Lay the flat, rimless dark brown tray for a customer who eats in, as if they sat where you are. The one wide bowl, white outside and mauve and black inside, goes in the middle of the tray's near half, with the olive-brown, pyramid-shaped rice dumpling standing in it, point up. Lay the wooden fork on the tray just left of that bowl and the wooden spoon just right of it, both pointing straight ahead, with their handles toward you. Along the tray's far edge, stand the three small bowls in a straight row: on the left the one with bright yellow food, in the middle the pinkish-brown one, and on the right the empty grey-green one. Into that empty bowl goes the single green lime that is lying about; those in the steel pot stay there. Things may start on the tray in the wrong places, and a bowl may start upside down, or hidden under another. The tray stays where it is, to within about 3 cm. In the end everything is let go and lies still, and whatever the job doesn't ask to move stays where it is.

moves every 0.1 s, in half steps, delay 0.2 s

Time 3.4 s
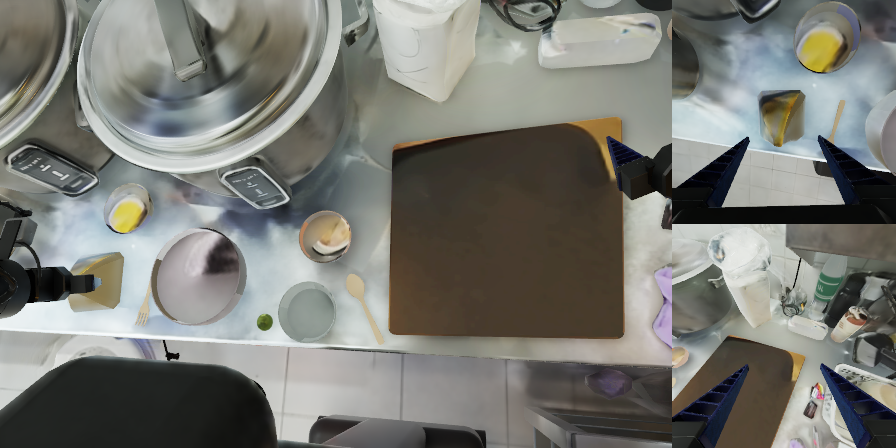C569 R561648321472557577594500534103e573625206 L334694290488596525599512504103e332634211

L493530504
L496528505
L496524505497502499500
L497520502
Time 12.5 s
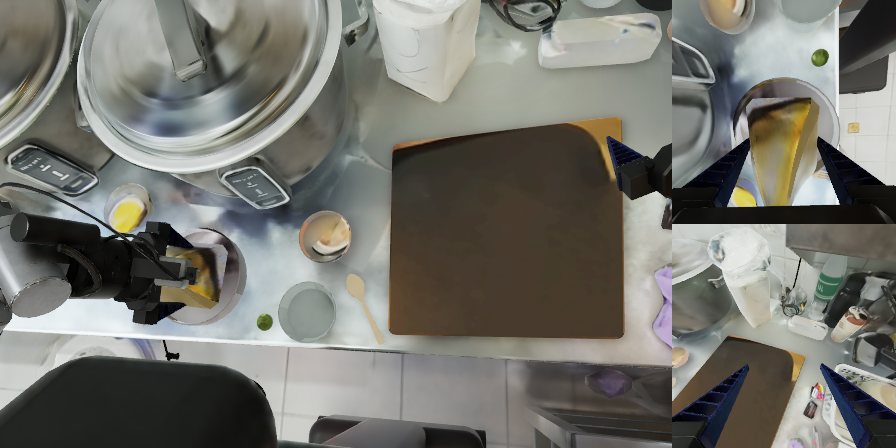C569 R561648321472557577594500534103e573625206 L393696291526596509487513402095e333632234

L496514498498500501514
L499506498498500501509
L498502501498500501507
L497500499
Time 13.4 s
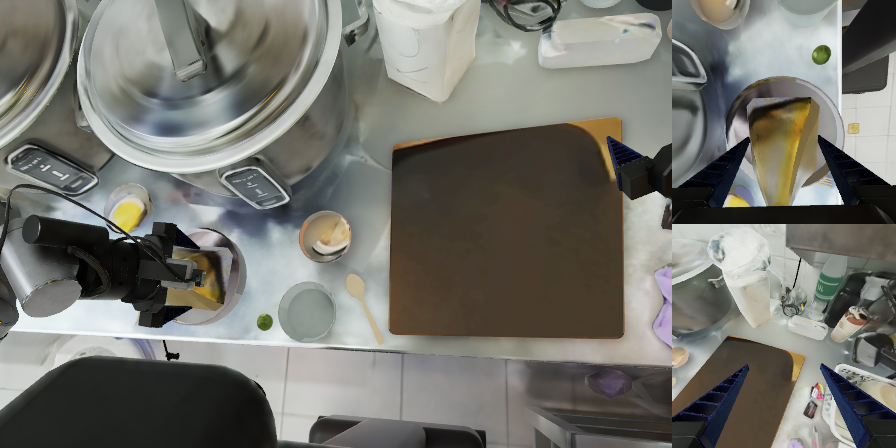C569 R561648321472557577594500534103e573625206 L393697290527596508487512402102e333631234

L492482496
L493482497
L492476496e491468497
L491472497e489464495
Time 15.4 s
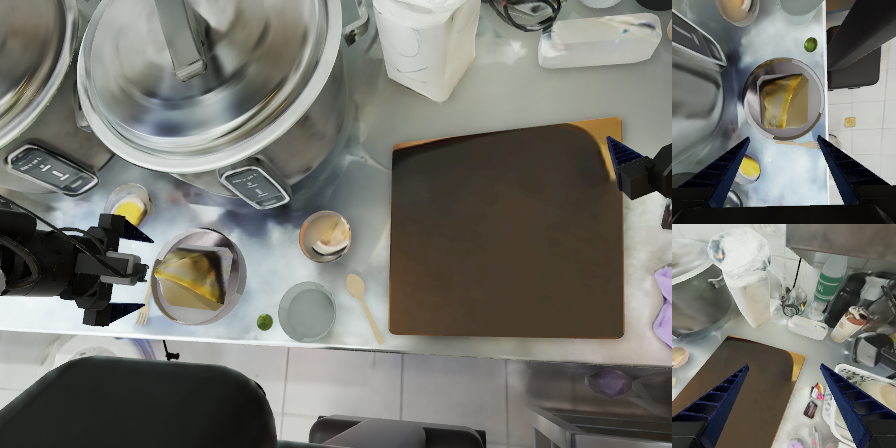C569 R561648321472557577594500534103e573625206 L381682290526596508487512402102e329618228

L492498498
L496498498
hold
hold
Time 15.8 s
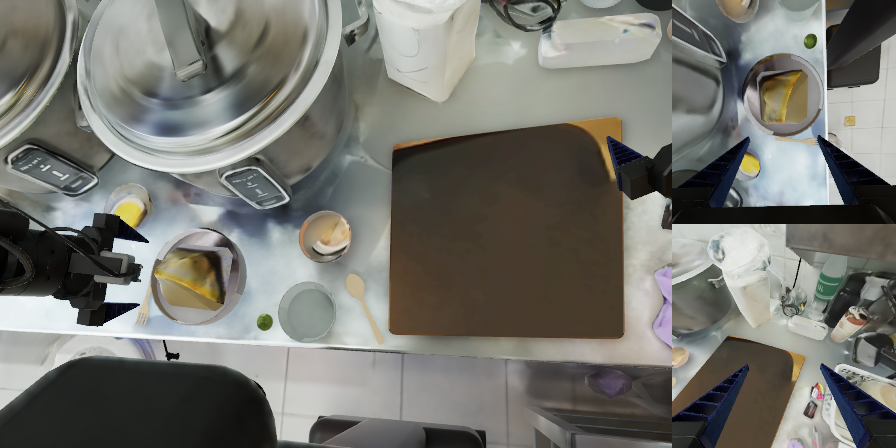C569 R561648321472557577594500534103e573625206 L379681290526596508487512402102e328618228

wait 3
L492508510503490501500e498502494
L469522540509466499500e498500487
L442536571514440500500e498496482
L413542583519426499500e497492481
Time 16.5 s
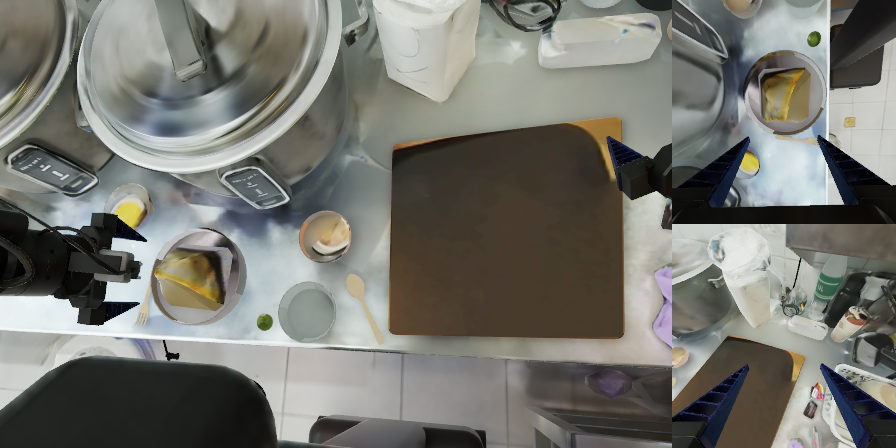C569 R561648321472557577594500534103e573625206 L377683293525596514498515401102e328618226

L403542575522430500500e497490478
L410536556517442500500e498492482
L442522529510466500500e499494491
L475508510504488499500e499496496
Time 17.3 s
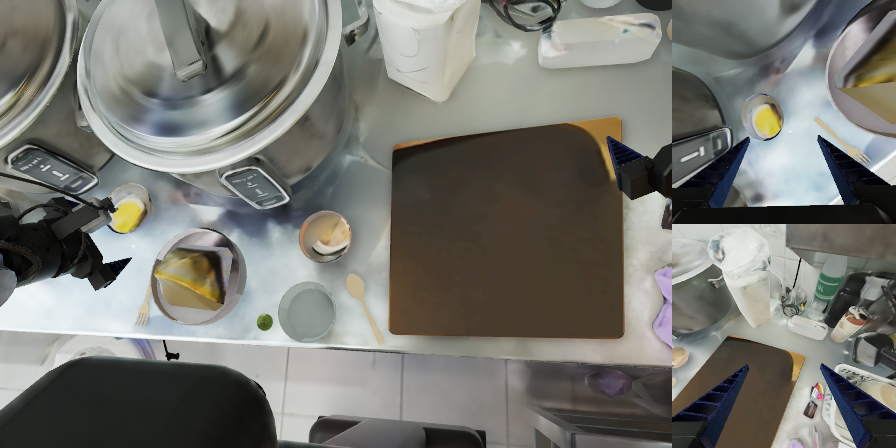C569 R561648321472557577594500534103e573625207 L355692311511591540550530419102e328617221

R475488495492502503460
R448476491486504507460
R430480489486502505460
R428494486486502505460
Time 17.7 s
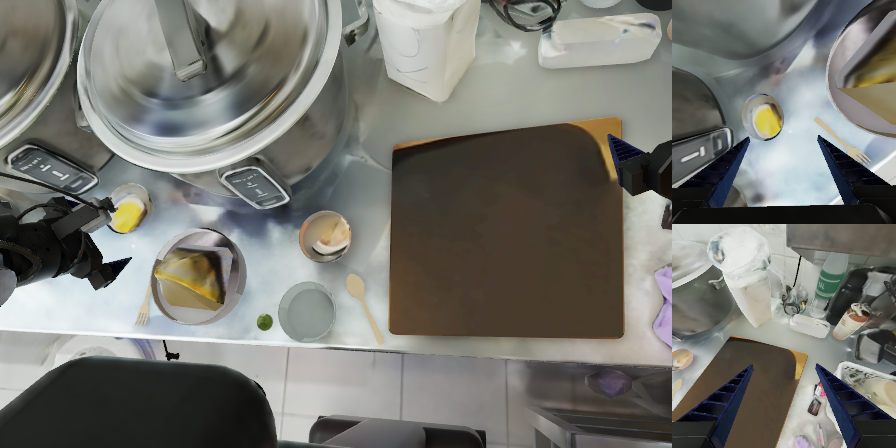C569 R556646320472560575595505532071e574622208 L355692311511591540550530419102e328617221

R427498484486502505469
R450498490491502501484
R450500490491500501500
R437502489488502503500
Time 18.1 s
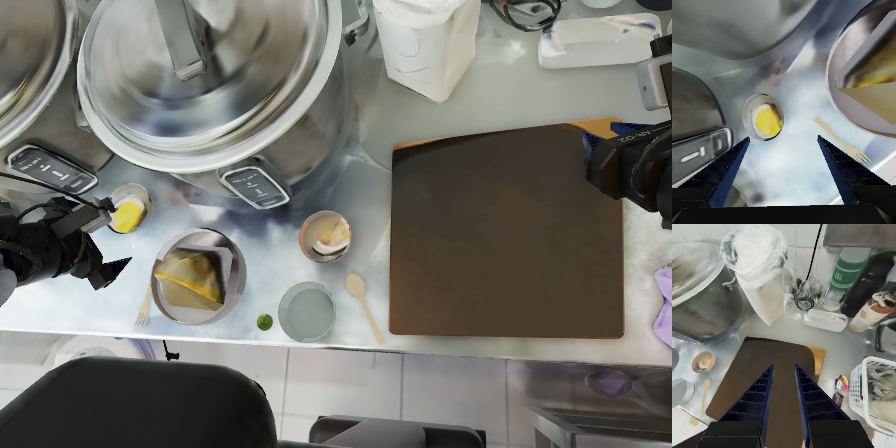C569 R542645317472566570595511528028e575613211 L355692311511591540550530419102e328616221

R426500487488502503500
R450502490492502503500
R450502490492502503500
R437502489488504503500
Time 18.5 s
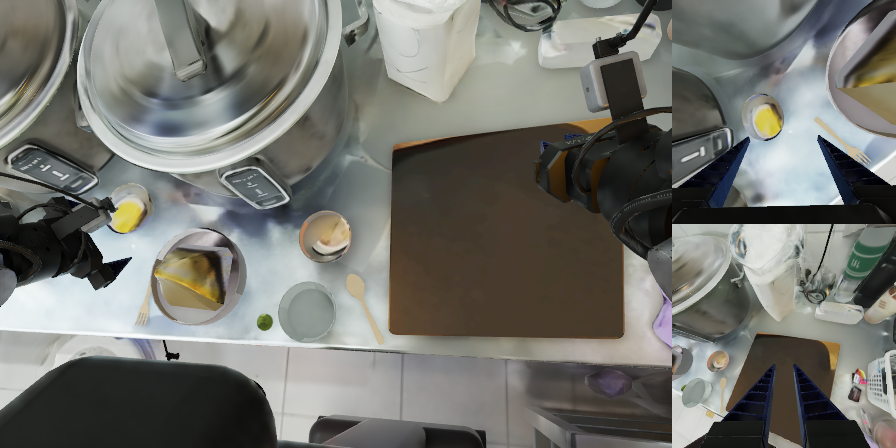C569 R530645315471570565596516524028e575604216 L355692311511591540550530419102e328616221

R428500486487502502500
R452502489491502501500
R454502490491502501500
R439502488488504503500
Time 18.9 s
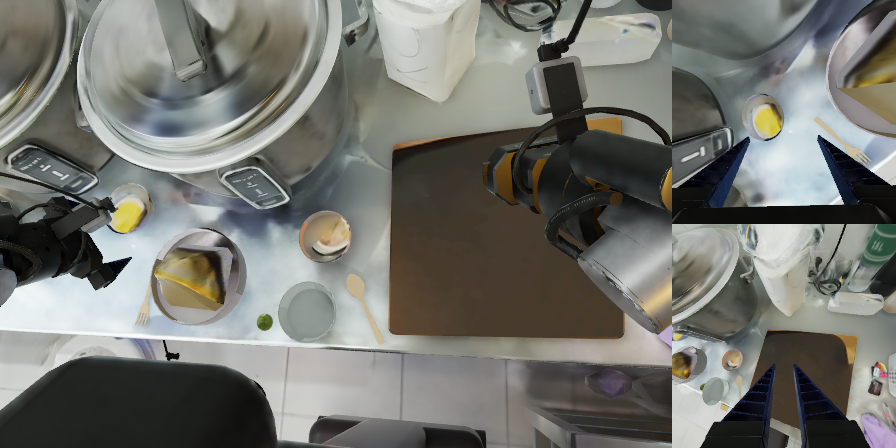C569 R519645313471574561596520521028e574596221 L355692311511591540550530419102e328616221

R425498486486504505500
R440496490492500503500
R447496493494500502500
R437500489489504502500
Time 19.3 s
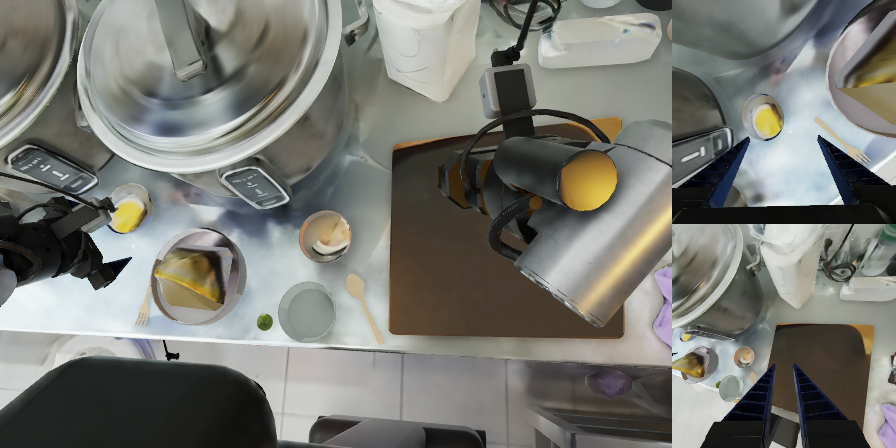C569 R506645311471578555596524515028e571600234 L355692311511591540550530419102e328616221

R423500487488504503500
R448498491492502503500
R451498492492502503500
R440500490488504503500
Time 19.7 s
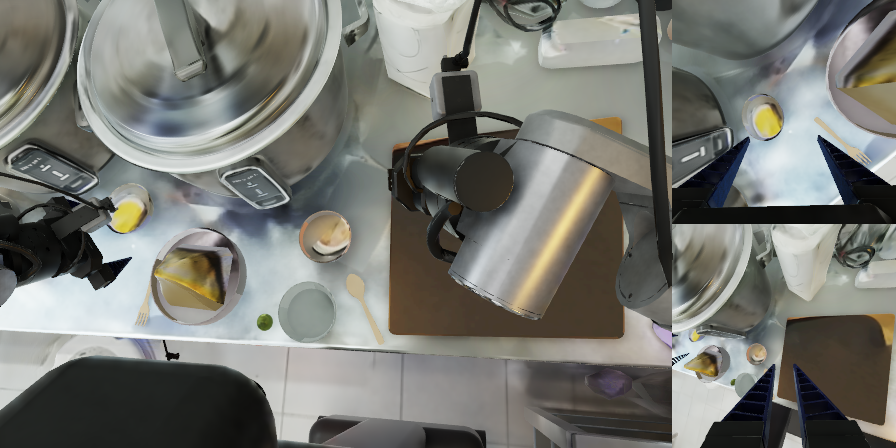C569 R494645308471582550596528510028e565604248 L355692311511591540550530419102e328616221

R426500487488504503500
R452500494491504501500
R454512493489502502500
R446524491485508503500
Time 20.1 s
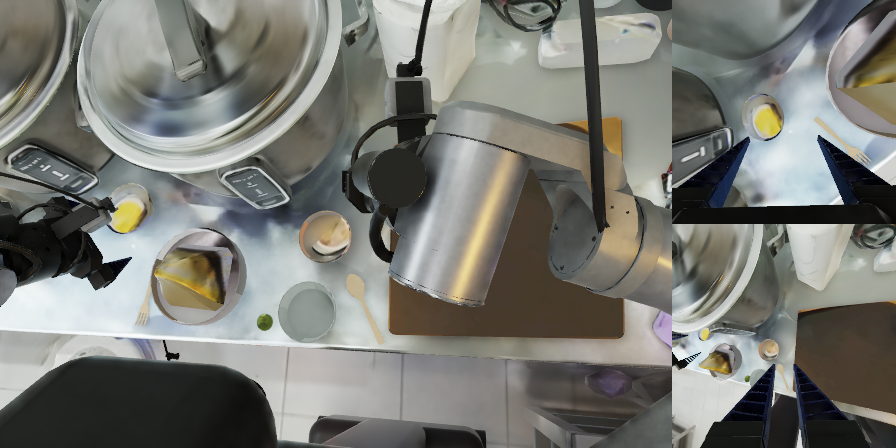C569 R483645306471584545595530505028e558606257 L355692311511591540550530419102e328616221

R436530488482508502500
R458520492489504502500
R472534495489504502500e483500514
R472554495485508503500e481508515
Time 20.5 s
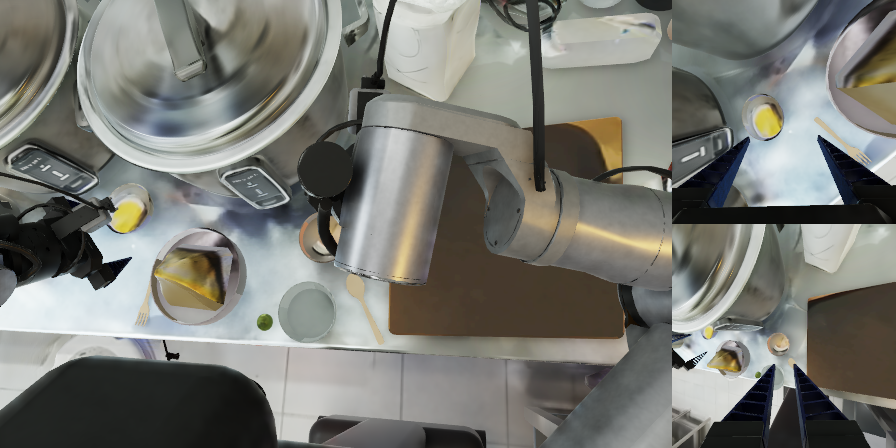C569 R472650304471588538595533498028e550608265 L355692311511591540550530419102e328616221

R468566492481508501500
R477544494487506502500
R485548496487506502500
R486562497485508503500
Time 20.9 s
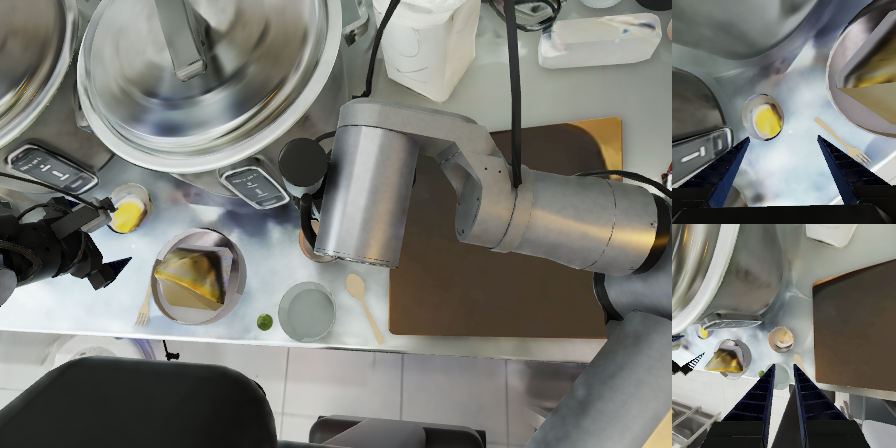C569 R466661303471591529594534489028e546613268 L355692311511591540550530419102e328616221

R485574496482508502500
R491550497488506501500
R493550497490506500500
R493562497488508501500
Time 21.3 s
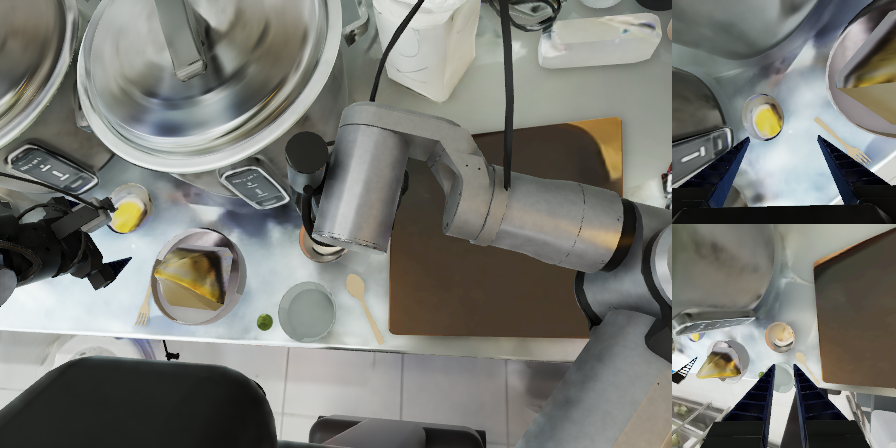C569 R464673303471593522592533481028e543619269 L355692311511591540550530419102e328616221

R497568495486508500500
R496550498488506501500
R497540499491504501500
R499534498494502502500
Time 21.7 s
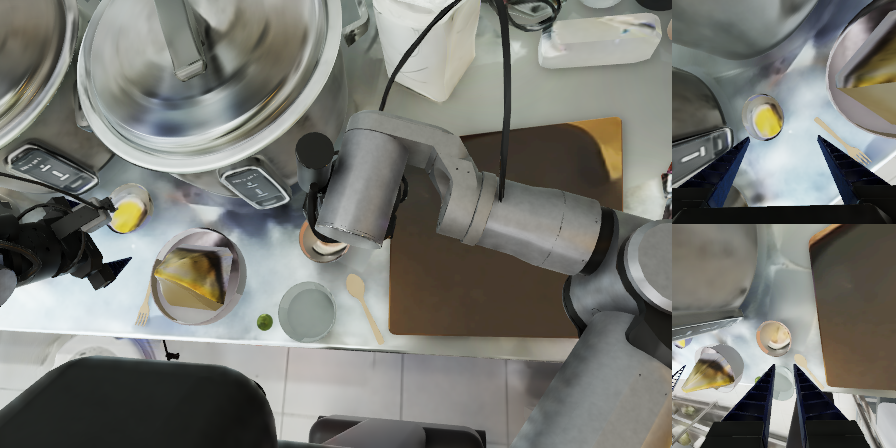C569 R463684302472595516591532474028e542624269 L355692311511591540550530419102e328616221

R501532497496502501500
R499526498496502501500
R499520498
R500512500497502499500
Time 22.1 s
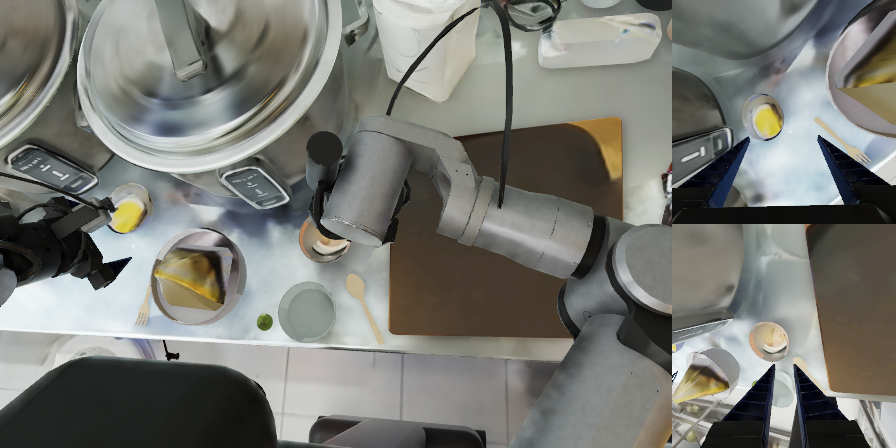C569 R463690302471595513591531472028e541626269 L355692311511591540550530419102e328616221

R500510500
R500512500497502499500
R499516498
R499516498496500501500
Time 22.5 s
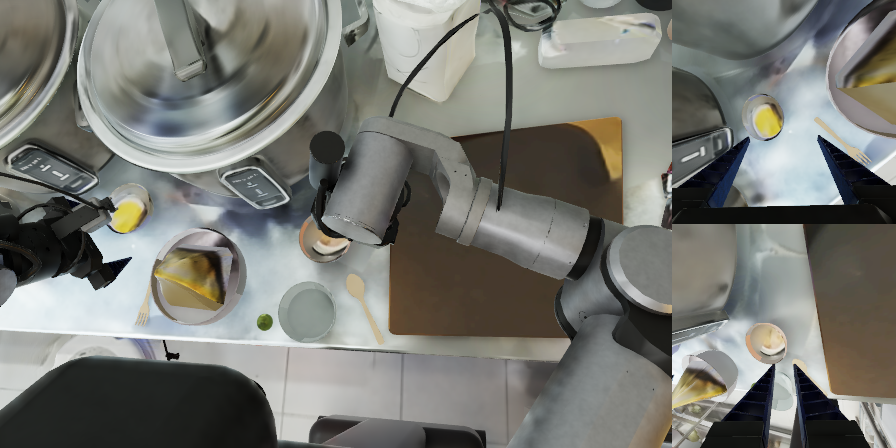C569 R463692302472595512590531470028e540628268 L355692311511591540550530419102e328616221

R499512498
R500506500
hold
hold
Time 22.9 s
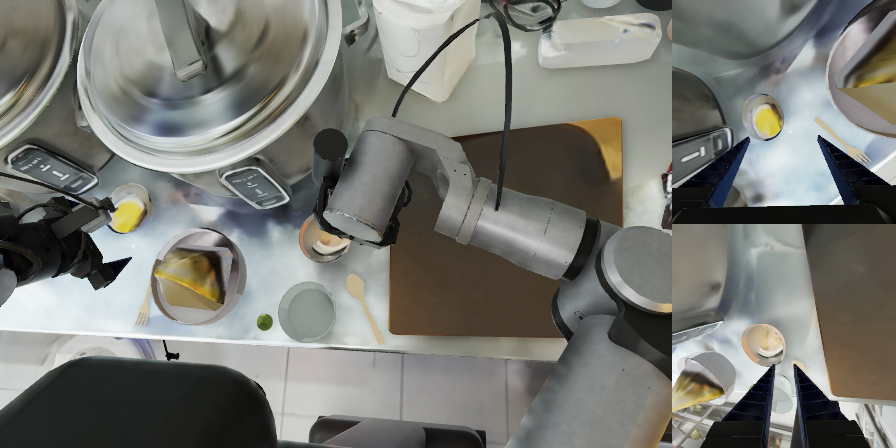C569 R463694302471595511590530470028e539629268 L355692311511591540550530419102e328616221

hold
R494518502
R489532502
R487544502
R485548503
R491540501
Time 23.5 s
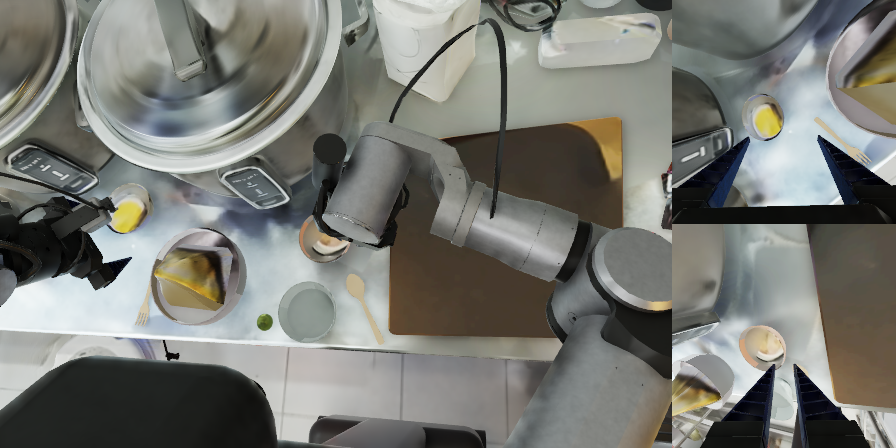C569 R460700303471595511590531470028e538632268 L355692311511591540550530419102e328616221

R494528502
R497512502500502500472
R499504498500502500472
R500500500500500500486
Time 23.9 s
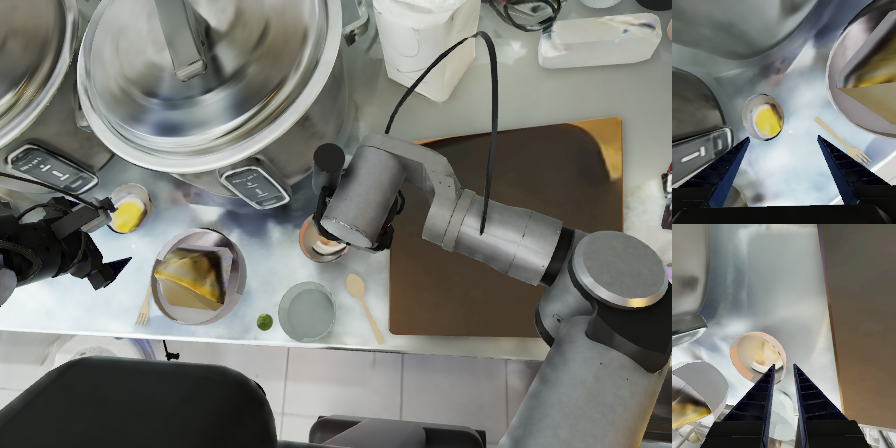C569 R459705303471595510590530470014e536634268 L355692311511591540550530419102e328616221

R500500500500500500493
R500500500500500500493
R500500500500500500493
R503480501
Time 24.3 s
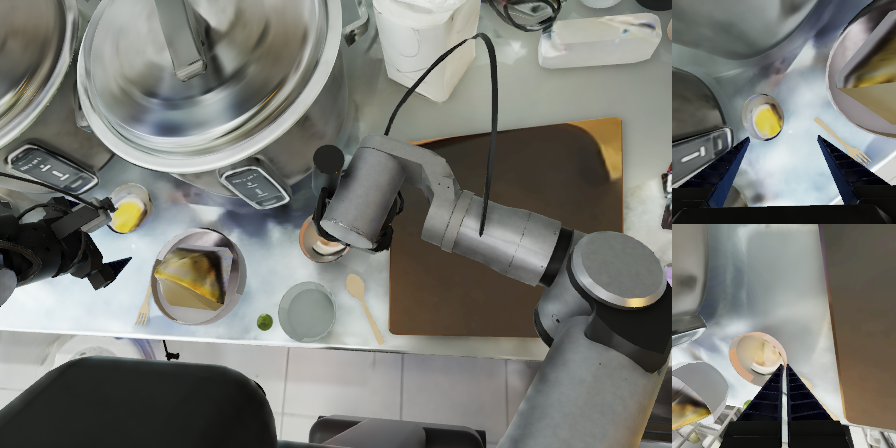C569 R459705303471595511590531469007e536634268 L355692311511591540550530419102e328616221

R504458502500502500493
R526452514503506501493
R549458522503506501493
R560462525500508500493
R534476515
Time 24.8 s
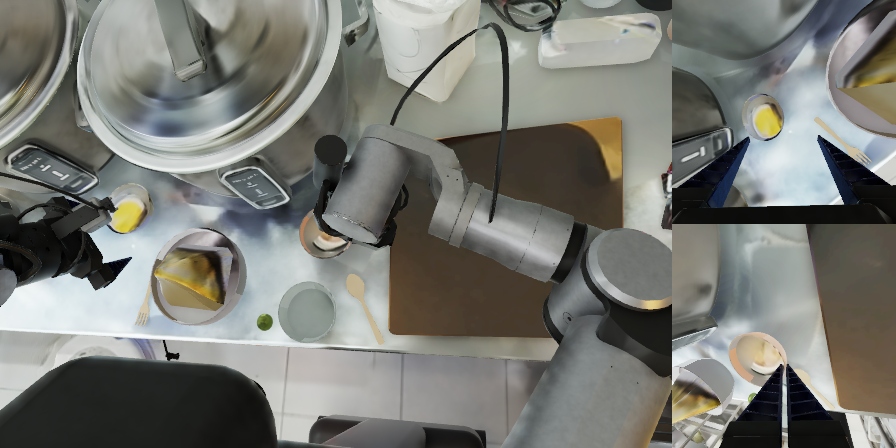C569 R465698305472595511589530467007e539630268 L355692311511591540550530419102e328616221

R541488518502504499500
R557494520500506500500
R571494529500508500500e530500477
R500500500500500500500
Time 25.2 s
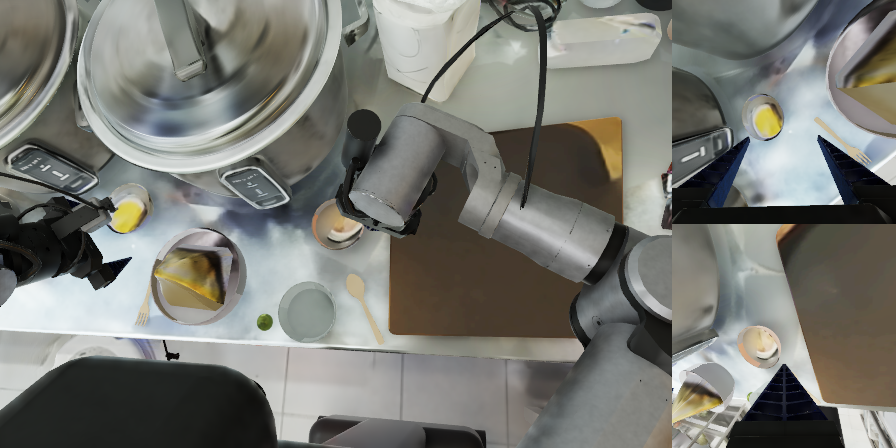C569 R476694309472595513588530463000e545628265 L355692311511591540550530419102e328616221

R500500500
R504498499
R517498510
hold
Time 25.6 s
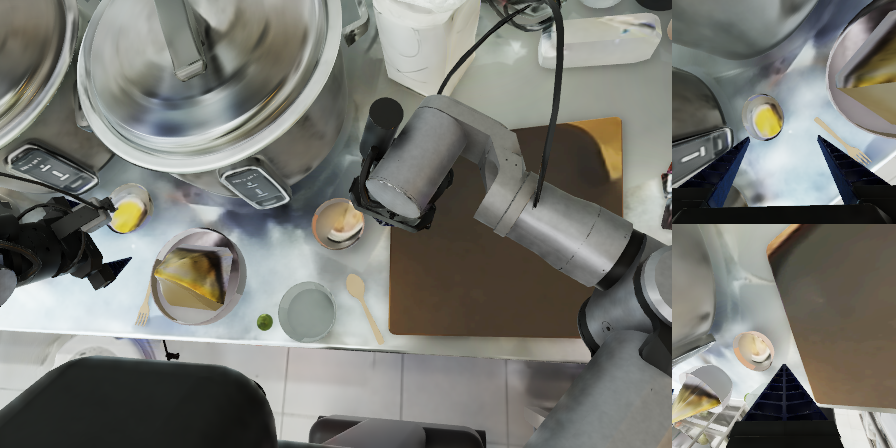C569 R478694310473595513588530463000e546628264 L355692311511591540550530419102e328616221

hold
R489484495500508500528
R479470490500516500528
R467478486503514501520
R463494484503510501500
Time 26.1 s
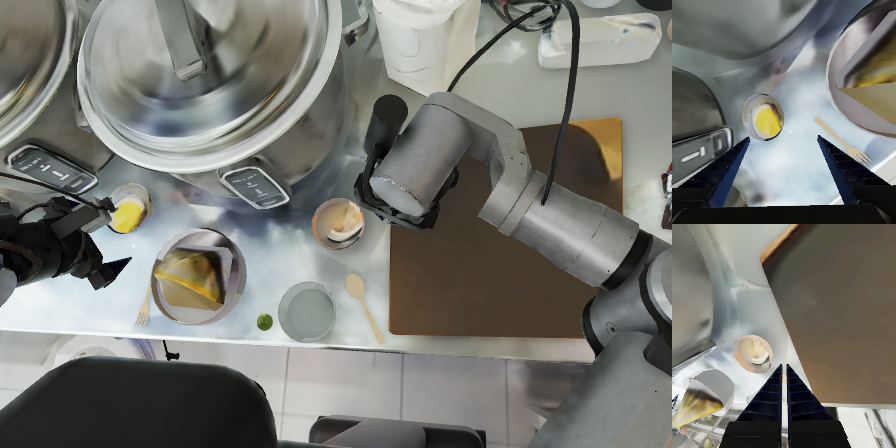C569 R475691309474595515585530456025e546628264 L355692311511591540550530419102e328616221

R466502482500506500500
R474500486500506500500
R481500489500506500500
R490500492
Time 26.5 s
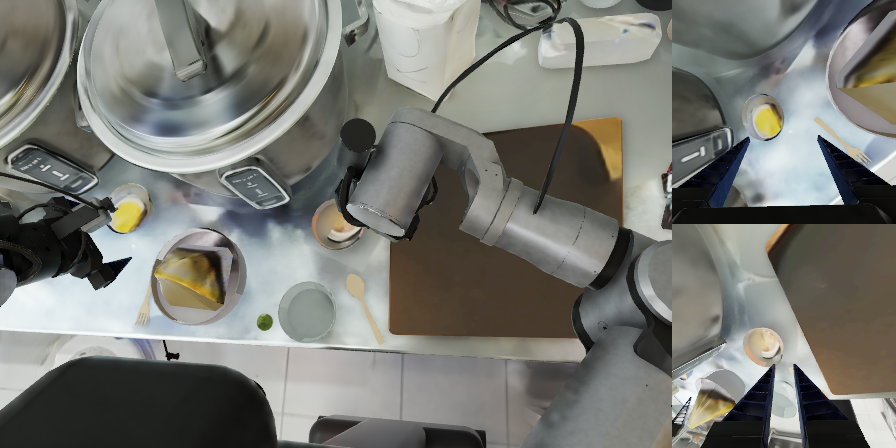C569 R469691306474595517582531452027e544628265 L355692311511591540550530419102e328616221

R494506494
R493510497500504500500
R492512496
R494512494500504500500
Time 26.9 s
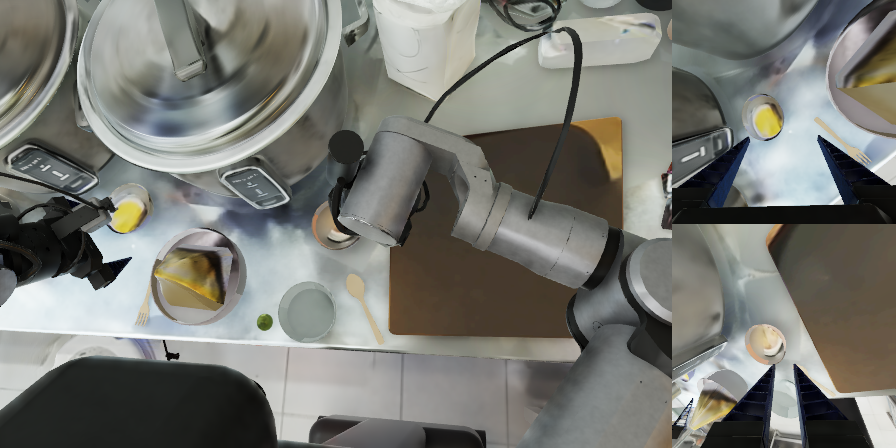C569 R468692305474595517581531449027e543629266 L355692311511591540550530419102e328616221

R494512494500506500500
R492510496
R496504498
hold
